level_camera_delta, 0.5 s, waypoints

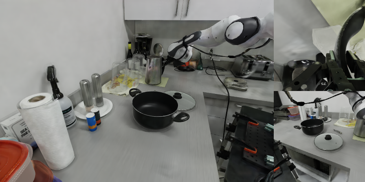R 233 374 1169, -44 74 51, -78 -3 -63, 26. Camera 492, 0 48 88, 100 -1 0

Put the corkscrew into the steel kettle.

R495504501500499501529
